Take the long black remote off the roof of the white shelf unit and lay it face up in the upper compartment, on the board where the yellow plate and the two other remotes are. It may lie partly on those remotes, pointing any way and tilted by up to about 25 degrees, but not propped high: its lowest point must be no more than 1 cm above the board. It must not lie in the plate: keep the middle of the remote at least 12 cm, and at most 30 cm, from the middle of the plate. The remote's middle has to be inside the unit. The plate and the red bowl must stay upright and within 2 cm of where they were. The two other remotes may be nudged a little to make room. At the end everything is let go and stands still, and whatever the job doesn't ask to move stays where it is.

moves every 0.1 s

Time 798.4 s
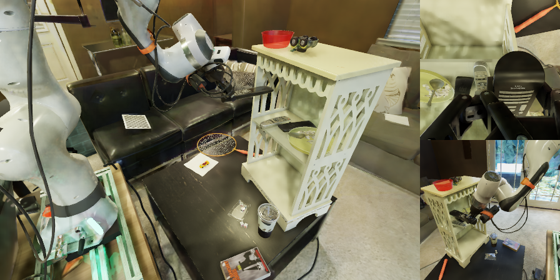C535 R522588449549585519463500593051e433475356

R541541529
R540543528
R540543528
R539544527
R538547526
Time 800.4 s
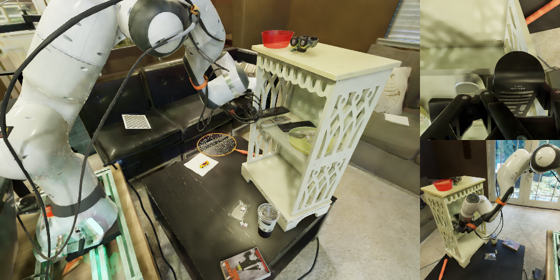C535 R549619461547586520464498593051e466503368

R499517506
R498516505
R498516505
R498514505
R499510504
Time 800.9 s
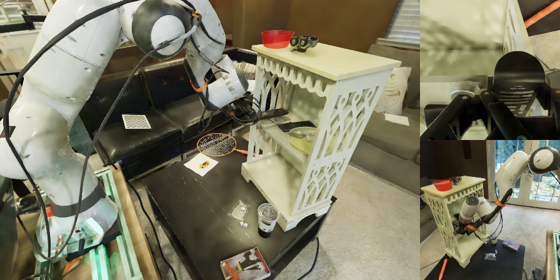C535 R548622462547586519464499593051e466504370

R500505502
hold
R501498499
R500498498
R499498499
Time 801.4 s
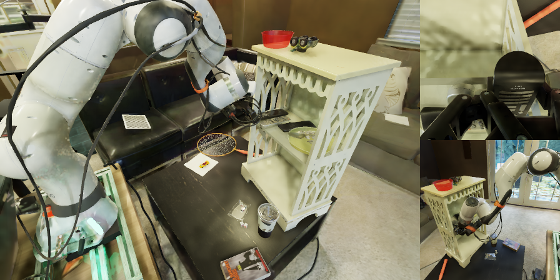C535 R549624463547586520463499593051e467505371

R499499498
R499499498
R499499498
R499499498
R499499498
R499499498
R499499498500500500517
R499499498500500500517
R499499498500500500517
R499499498500501500511
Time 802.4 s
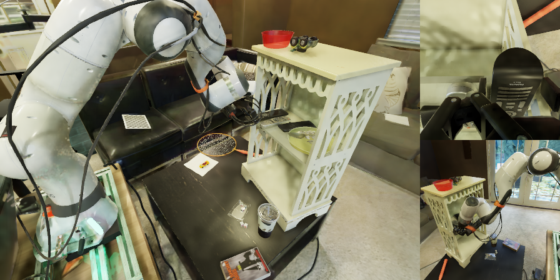C535 R549623463547586520463499593067e467505371

R498501498
R498502497
R498502497
R498502498
R499501499
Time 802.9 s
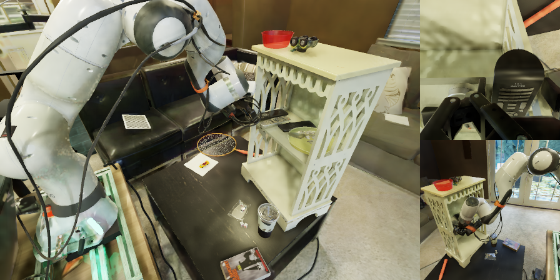C535 R548623462547586520464498593068e466505370

hold
hold
R494492497
R488485495
R478472491
R469462487
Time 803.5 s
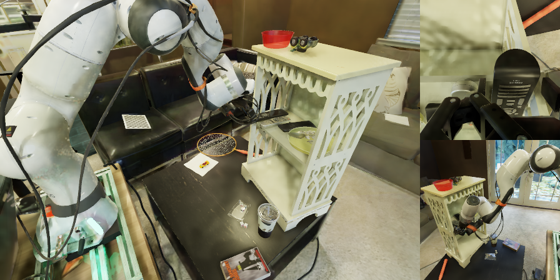C535 R546620461548586520464499593068e464501369

R462454484
R457451482
R460456482
R464462482
R475476486
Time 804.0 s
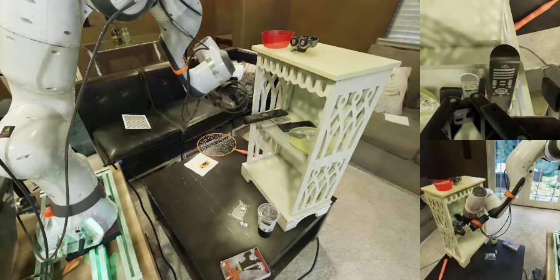C535 R534604457549585520465498594068e452488364

R485487491
R492496496
R496500500499498502500
R498501503499498502500
R499500504500498502500
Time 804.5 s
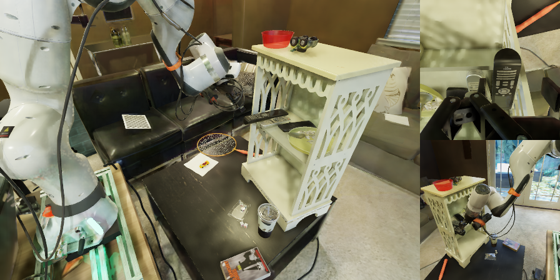C535 R531602455548586519465499594068e448484362

R500499504
R501500503
R501500503
R501501502
R501501502
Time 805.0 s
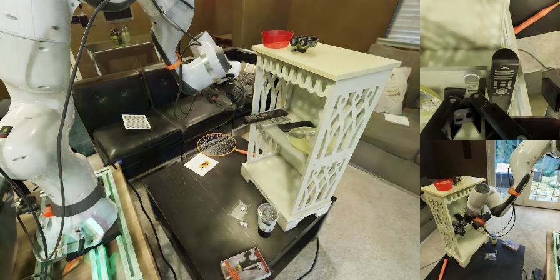C535 R531601455547586519464499593068e449484362

R501501502
R502501502
R502501502
R502501502
R502501502
R501501502
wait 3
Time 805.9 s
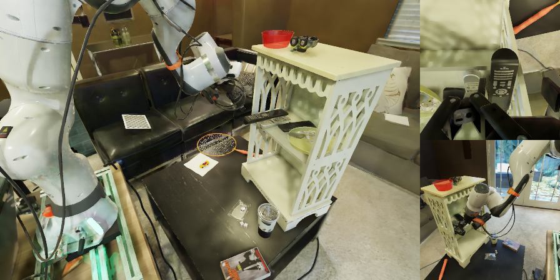C535 R531602455547586520464498593068e449485362

hold
hold
hold
hold
hold
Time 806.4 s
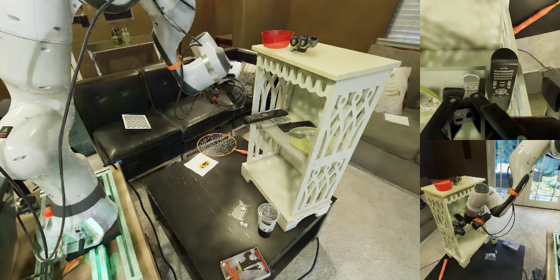C535 R531602456547586520464498593068e449485362

done
